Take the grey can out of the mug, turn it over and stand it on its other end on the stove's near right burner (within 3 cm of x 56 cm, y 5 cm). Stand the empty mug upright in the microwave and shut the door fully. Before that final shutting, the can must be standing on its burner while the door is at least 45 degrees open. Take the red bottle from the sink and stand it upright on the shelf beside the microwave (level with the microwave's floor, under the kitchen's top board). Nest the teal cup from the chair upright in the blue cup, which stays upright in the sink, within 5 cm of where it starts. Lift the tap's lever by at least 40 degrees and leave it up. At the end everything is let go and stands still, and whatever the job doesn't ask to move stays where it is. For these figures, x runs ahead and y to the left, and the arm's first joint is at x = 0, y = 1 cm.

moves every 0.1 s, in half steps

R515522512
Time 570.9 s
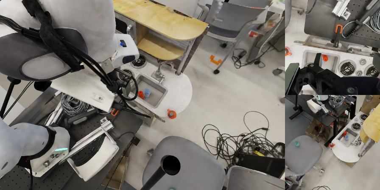C568 R471609298489599498408491538088e381515235

R529544524
R542564536499502497500
R550576543
R553582546
R554580549498502499500
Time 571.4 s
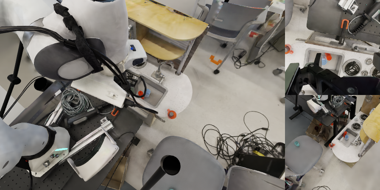C568 R478620303491600497408493538088e389512243

R556578550
R560572549
R562572550498504499500
R565572549
R565572547
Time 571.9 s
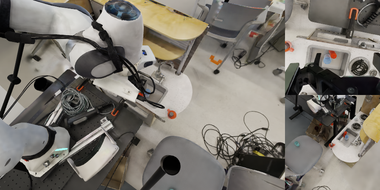C568 R485634311492600496409494540088e403510258

R567574548498500499500
R567574548
R567574548499500497500
R567576548
R567576548497500497500
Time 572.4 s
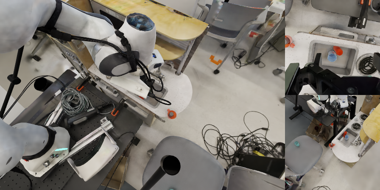C568 R494647318493600495409495541088e415513274

R567576548
R568576550
R567578554
R565578553502500501500
R565580553506502502500
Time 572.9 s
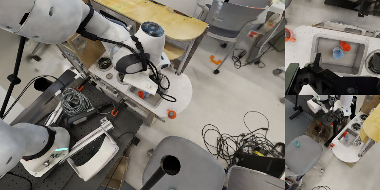C568 R503661326493600494409496542088e426521288

R568580550509502504500
R569580548512504507494
R569580548515504510494
R568580550519506512489
R567578554522508515494
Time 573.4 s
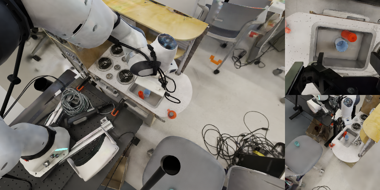C568 R513674333488599501411489545078e438533297

R564578555527508519489
R562576556530508522494
R562576556534508524489
R564576557534510524494
R563576559535510525490
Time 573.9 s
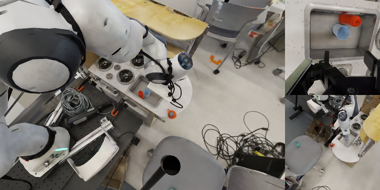C568 R522688341477595519417470547062e453548297

R562576561535510525494
R561576563535510525489
R563576563535510525493
R563576563537510525485
R563576563538510523490
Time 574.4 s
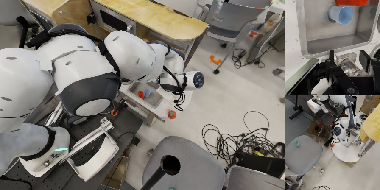C568 R530701350465586538427450546044e466568293

R554576564535508520493
R544574562530508516500
R532554551522504511500
R515544549517502507500
R506532545511502504500
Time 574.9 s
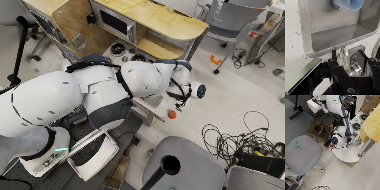C568 R534713357460577549432439541040e471589290

R501524541509502504500
R497520535507502505500
R498514527505502504500
R495510524505504504500
R493506523
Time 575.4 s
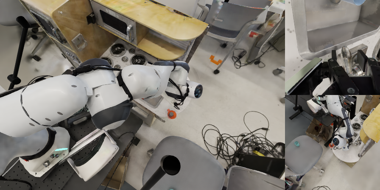C568 R533716361459575551433437539040e470595291

R491506522
R491506522
R489506522
R493506519
R497506514
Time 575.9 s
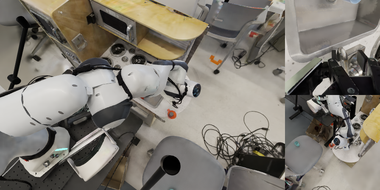C568 R531717364458574552433436538040e470596292

R500504511
R502504507
R503504508
R503504508
R502504505
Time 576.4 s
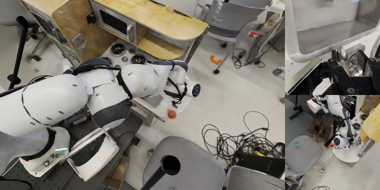C568 R531717364459574553434436539040e470596292

R500504504
hold
hold
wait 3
R492492503
R486486509501498498500
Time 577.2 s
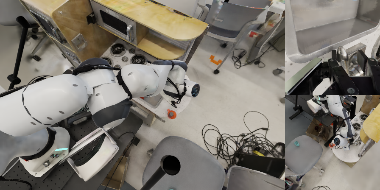C568 R531717365459574553434436540040e470596292

R483478511
R482468508503498497500
R483456506
R484444507505496498500
R488440508507496498500
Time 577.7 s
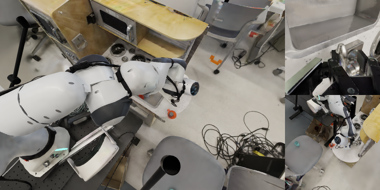C568 R531716367461575554434437540041e470593293

R490440509507494498500
R493444508507494498500
R493448506507494498500
R507442483507494498523
R522434461504494500523
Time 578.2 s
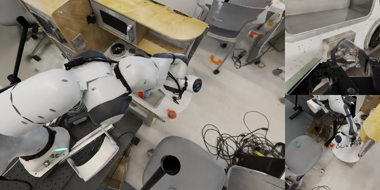C568 R533708369463575555432438539048e470588292

R532426440504494501540
R538422425504494501535
R524442434501492503527
R506462451501492503518
R490480470499490502509
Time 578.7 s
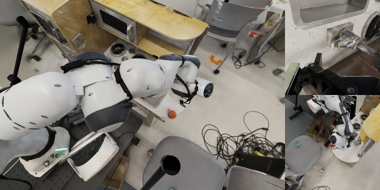C568 R541698361465573558434436539087e471584287

R481492482497488501500
R480492486497488501500
R481494484497488501500
R486492486497492501500
R492492486
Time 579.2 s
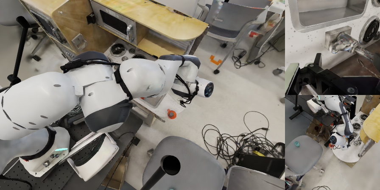C568 R539698360462573557433436537088e471583287

R495492490
R497494492
R497498497
hold
hold
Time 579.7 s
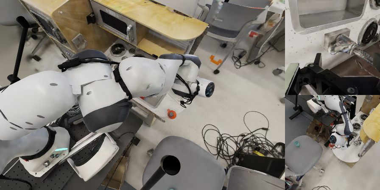C568 R539697359461573556432436537088e471581287

hold
R503502503
R503502503
R503502503
R503502503
R503502503
R504502501
R504502501
R504502501
R504502501
R504502501
R504502501
R502502501e500502500
R494506498497506507500e500502500
R481512495493514517500e499500502
R466518489486524529500e499498504
R448524484482534540500e498496506
R433526480480542552500e497494507
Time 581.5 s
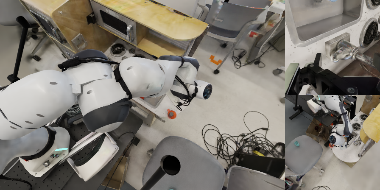C568 R535700357458572555445432548088e471581287

R423524476474548561500e495490507
R417522472471554568500e495486507
R415516469467558573500e495482507
R414512467464562576500e494480509
R413506464461564577500e493476508
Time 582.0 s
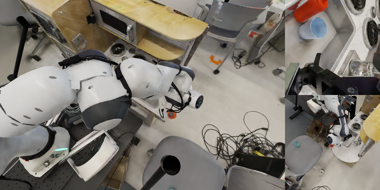C568 R521706351450564558495431572088e470581289

R415500465459564578500e492472510
R418492464459564578500e492468510
R423486466459564578500e490466509
R431482469460562575500e490466509
R436480471462558571500e491466507
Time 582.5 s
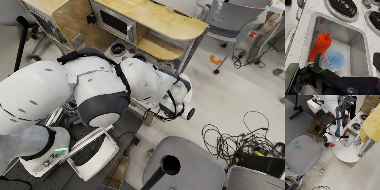C568 R509709344445556562550462578088e470580290

R444476474466552564500e491468507
R450476478471546557500e491470507
R458474486476540551500e491472507
R465474491481532542500e493474506
R473476498486524531500e494478504
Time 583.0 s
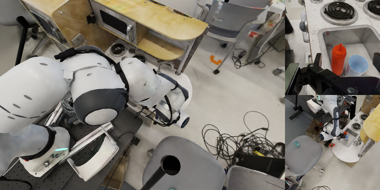C568 R503709339445551566574494567088e469578291

R480478503492516520500e494480504
R484478507497510514500
R488478508500508511500
R490478509501506509500
R490480509502506507500
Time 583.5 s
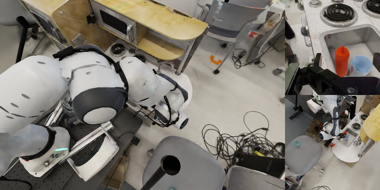C568 R502708339445550567577499564088e469576291

R491484507500504506500
R494488504
R497494503
hold
hold
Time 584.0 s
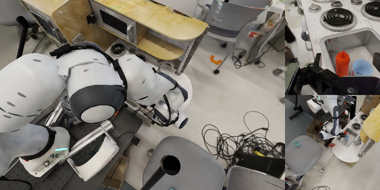C568 R501706340445549568578501562088e468575291

hold
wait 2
R494520509501500498488
R488538519501500498488
R482554525501500498479
R481564527501500498488
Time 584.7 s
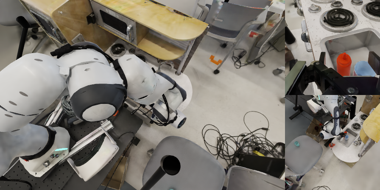C568 R499708341445548568579502562071e468576292

R486564525501500496489
R496552520
R504546517502498494488
R509542516503498493488
R511540517503498493491
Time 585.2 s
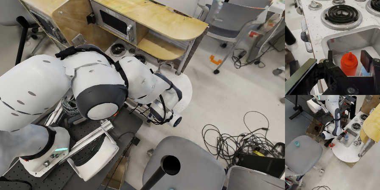C568 R495713343444547568579503562052e468580294

R508542518501498492500
R506542517500498494500
R505542519502498494500
R506540517502500494500
R509536514502500494500
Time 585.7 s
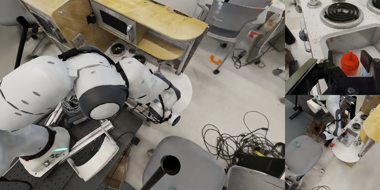C568 R494716345444547568578503562052e468582294

R511532511501500492500
R512528509501500492500
R512524509503498493500
R511524511502498494500
R509522510502498494500
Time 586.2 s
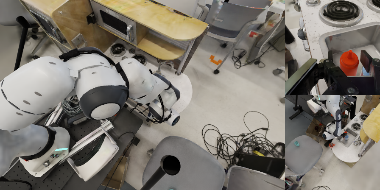C568 R495717346445548568579503562052e468583295

R508522507
R505516504
R504508500
R505502498
R505496498
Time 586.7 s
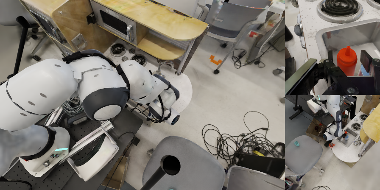C568 R496720347445549568578501562052e468586295

R503494497
R499494497
R496496499
R494496500
R494496500
R494496498
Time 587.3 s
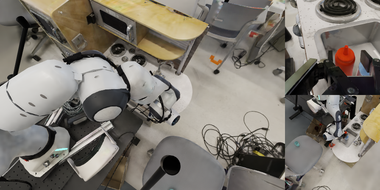C568 R496720347446548569579500562052e469586294

R495496496
R495496496
R497496497
R496496499
R498496499
R498496499
R498496499
R498496499
R498496499500500500460
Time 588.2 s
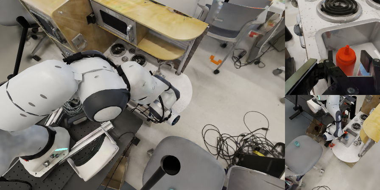C568 R496720346445548568578500562052e469586294

R498496499500500500460
R498496499500500500460
R498496499500500500461
R498498499500500500468
R498500499500500500468
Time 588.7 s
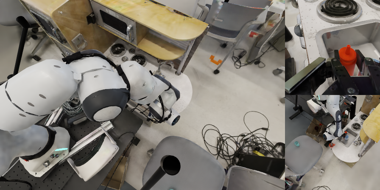C568 R496720346445548568578501562032e469585294

R500454500500500500468
R500406500
R503366503500504500490
R506340507498508499490
R510338519497522501490
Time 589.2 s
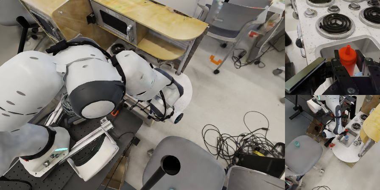C568 R498703348447547570579499561032e466571293

R511342528497534503490
R515354538497548503490
R521368540496556500490
R521378538496558500490
R522384537496560500490
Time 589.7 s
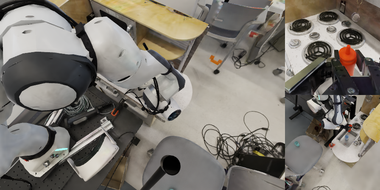C568 R502676355467546582593500538032e456547291

R522390532495560502490
R523394528495562502490
R523400524495562502490
R522402520496562500490
R522408515496560500490
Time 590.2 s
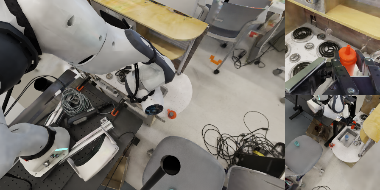C568 R506658361497547588600500503032e441530288

R522412511497560503490
R522416509497560503490
R523416507497560503490
R524420509499558502490
R525422512499556502490
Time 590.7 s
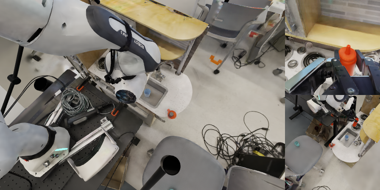C568 R509644364528548583595500468032e428520284

R530436522499548502490
R535448531498540499490
R544470547498528499490
R558486561498520499490
R567502576498514499490
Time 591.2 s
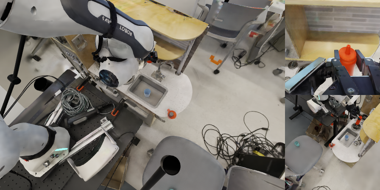C568 R513634369543548576587501451032e422518284

R575518583498510499490
R565526570497508501490
R562530567497506501490
R558530561497508503490
R555524558497508503490
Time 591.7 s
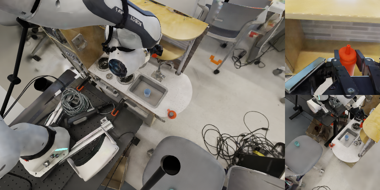C568 R519636379544548576587500450032e427523291

R550520554499508504490
R543520549499508504490
R540522541499508504490
R537522538499508504490
R534522535500508504490
